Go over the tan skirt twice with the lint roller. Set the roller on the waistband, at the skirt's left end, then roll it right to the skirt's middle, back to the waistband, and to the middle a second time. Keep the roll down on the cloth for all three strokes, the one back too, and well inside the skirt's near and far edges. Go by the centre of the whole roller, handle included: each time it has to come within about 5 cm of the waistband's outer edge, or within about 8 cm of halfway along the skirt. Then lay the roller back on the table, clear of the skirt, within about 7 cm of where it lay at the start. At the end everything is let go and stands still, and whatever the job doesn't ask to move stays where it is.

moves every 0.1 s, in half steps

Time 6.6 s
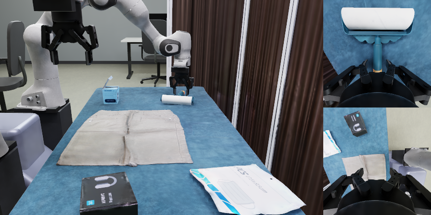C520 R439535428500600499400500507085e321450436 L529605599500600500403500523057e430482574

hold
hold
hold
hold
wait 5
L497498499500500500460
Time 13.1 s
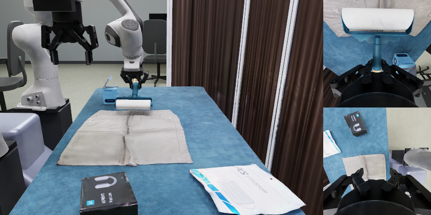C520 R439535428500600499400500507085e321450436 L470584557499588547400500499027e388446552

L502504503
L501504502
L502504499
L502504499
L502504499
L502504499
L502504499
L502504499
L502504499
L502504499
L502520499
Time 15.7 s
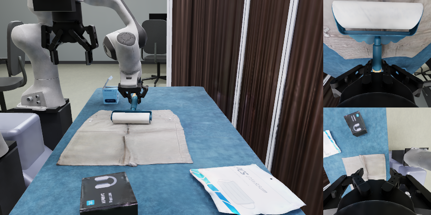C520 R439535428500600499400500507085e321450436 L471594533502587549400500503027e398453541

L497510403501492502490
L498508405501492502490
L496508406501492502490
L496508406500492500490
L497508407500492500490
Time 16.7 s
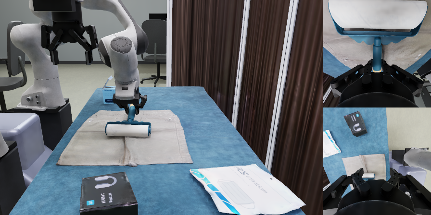C520 R439535428500600499400500507085e321450436 L471596501502586550400501503027e403460528

L494502470501490502490
L493498493501490502490
L494494519499490503490
L493492539498492501490
L493492561498492501490
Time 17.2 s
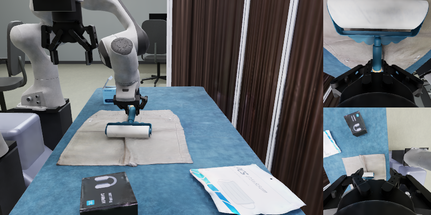C520 R439535428500600499400500507085e321450436 L472596500501586552400500502027e404461527

L489490580498494501490
L487490594
L485488602
L485488605
L485488605497502499490
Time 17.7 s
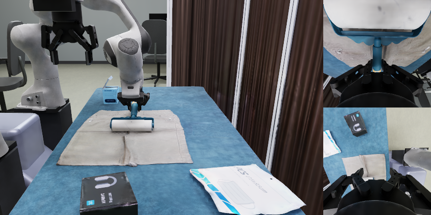C520 R439535428500600499400500507085e321450436 L472596515498585553400499498027e404459531

L483488603
L483490599
L483492599496504498490
L482492597496504498490
L482492597496504498490
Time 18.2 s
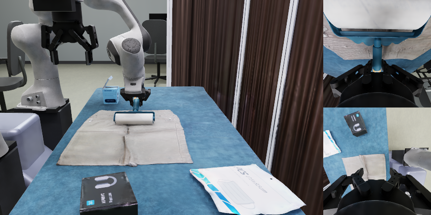C520 R439535428500600499400500507085e321450436 L472597531498584554400499497027e403456537

L482492597494504499490
L481492593494504499490
L480492588494504499490
L480492581494504499490
L479494572494504499490
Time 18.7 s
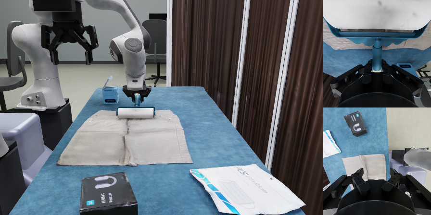C520 R439535428500600499400500507085e321450436 L472598550498584555400499497027e403455542

L479494558494504499490
L479494548496504498490
L480502521496504498490
L482512498496504498490
L482518474494504499490
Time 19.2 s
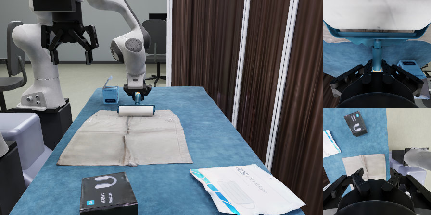C520 R439535428500600499400500507085e321450436 L472598556498583555400500498027e403454544

L481524458
L480526436
L482526420499500498490
L486524408
L488520404
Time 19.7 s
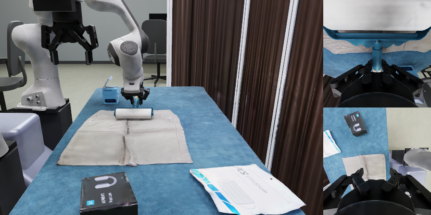C520 R439535428500600499400500507085e321450436 L471601545502584554400501502027e403455541

L489516403
L492514406501494502490
L495512407501494502490
L495510407501492502490
L495510407501492502490
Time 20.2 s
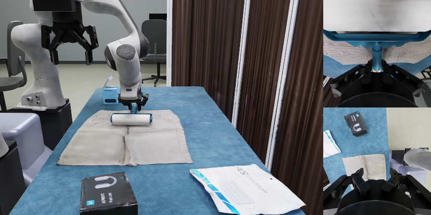C520 R439535428500600499400500507085e321450436 L471602528502584555400500503027e405459534

L495508407503492501490
L495508407503492501490
L495508407501492502490
L496508409501492502490
L495508419501492502490
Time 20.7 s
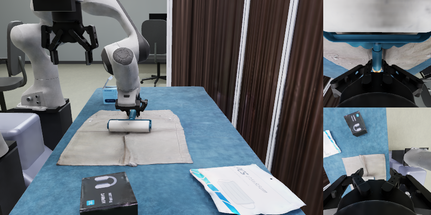C520 R439535428500600499400500507085e321450436 L471603513502583556400500503027e406462528

L497506439501492502490
L497506449501492502490
L495504457500492500490
L494504463500492500490
L493504468500492500490
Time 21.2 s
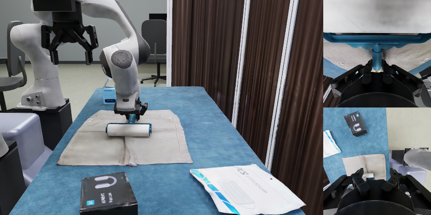C520 R439535428500600499400500507085e321450436 L471603503502583556400500503027e408466524

L492502471501492502490
L491502472501492502490
L491502472500492500490
L492502474500492500490
L491498480500492500490
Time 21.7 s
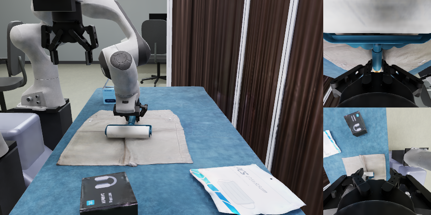C520 R439535428500600499400500507085e321450436 L472603499502582557400500503027e408467522

L490494485501492502490
L490494490501492502490
L492494491498492501490
L492496491498492501490
L490496492498492501490
L490496492498492501490
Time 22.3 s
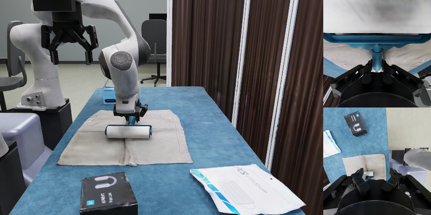C520 R439535428500600499400500507085e321450436 L471603499501582557400500502027e408467522

L490496492498492501490
L493496493
L497496495
hold
hold
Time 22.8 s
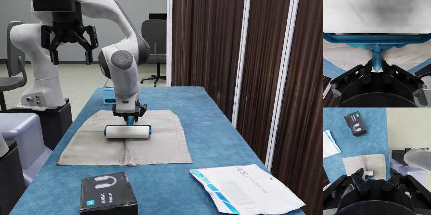C520 R439535428500600499400500507085e321450436 L470602497499582557400500499027e408467521

L501500504
hold
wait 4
L498486501
L499472503
L509450520
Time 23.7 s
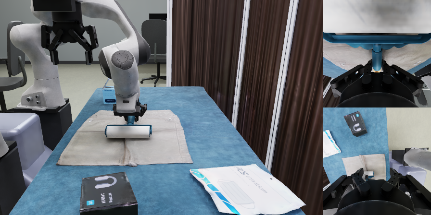C520 R439535428500600499400500507085e321450436 L471602498499582557400500499027e407467522

L519430535
L531428556
L539434575497506502490
L542452590497508502490
L539470599498508504490
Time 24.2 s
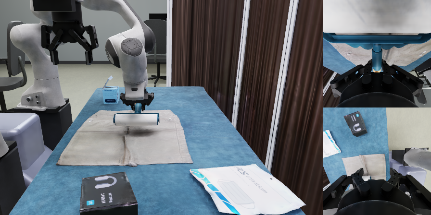C520 R439535428500600499400500507085e321450436 L478592507499582558400500497027e406463526

L540484601498512501490
L542492597498514501490
L545494595497518499490
L544492593497518499490
L547490594498518497490
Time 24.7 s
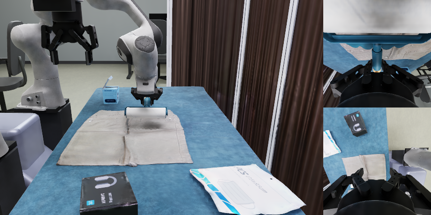C520 R439535428500600499400500507085e321450436 L486592524498582558400499499027e408462532

L546488592499520498490
L546486592499520498490
L543486592497520499490
L543488592497520499490
L543488592497520499490
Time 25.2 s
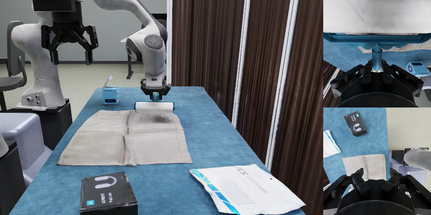C520 R439535428500600499400500507085e321450436 L496592540502582558400499504027e411462536

L543490592497520499490
L544490589497522499490
L544492589499522498490
L545494588499520498490
L545498588499520498490
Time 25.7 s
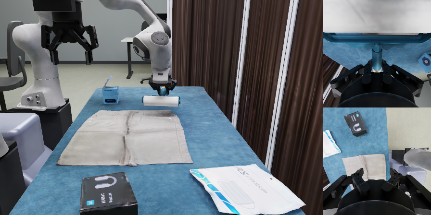C520 R439535428500600499400500507085e321450436 L504590557505582557400500510027e413462542

L547500587500520500490
L553502588500520500490
L555504588500520500490
L561506586500518500490
L564506587500518500490
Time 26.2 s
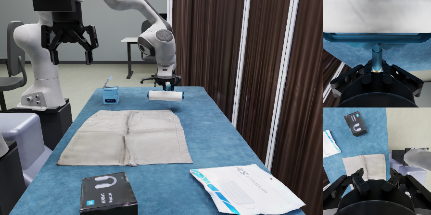C520 R439535428500600499400500507085e321450436 L511590572508583556401500514027e415463547

L567506587503518501490
L569508586503518501490
L569512586502516499490
L569516586502516499490
L565530584502514499490
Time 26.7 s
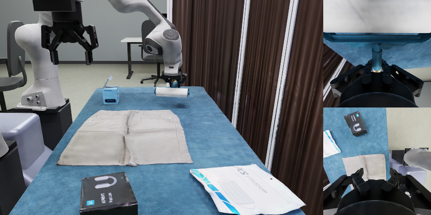C520 R439535428500600499400500507085e321450436 L520590588510583555402500518027e421467552

L558538574502514499490
L548540557503512501490
L541544539501512502490
L535542527500512500490
L532538519500512500490
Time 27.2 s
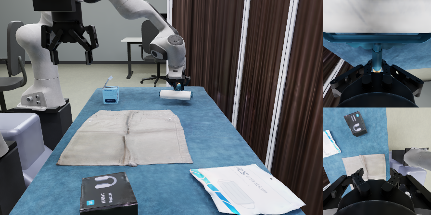C520 R439535428500600499400500507085e321450436 L525597597510582556402499519027e426474555

L526530516500510500490
L523526516500510500490
L521522513499510498490
L519522514499510498490
L518522512499510498490
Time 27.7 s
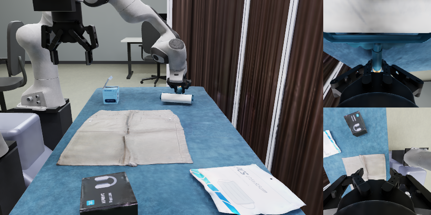C520 R439535428500600499400500507085e321450436 L527601598510582556402499520027e429477555

L516522513500508500490
L517524510501508497490
L517518510501508497490
L516514509501508497490
L516508509501508497490
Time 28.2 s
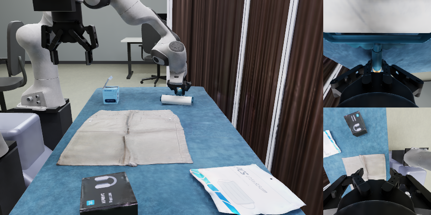C520 R439535428500600499400500507085e321450436 L527603598510582556402499520027e430479555

L515506507501508497490
L515506507501508497490
L513506508501508497490
L511506509502506499490
L507506507
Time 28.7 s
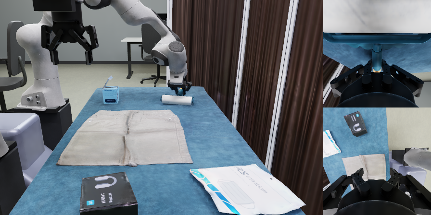C520 R439535428500600499400500507085e321450436 L528604599513582556403500522027e430479555

L503504505
L503504501
L501504497
L499504496
L499504496
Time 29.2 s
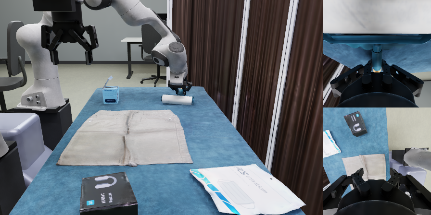C520 R439535428500600499400500507085e321450436 L529604600513582556403500523027e431480556

L498502497
hold
hold
L497500499498500501523
L498500501500500500523
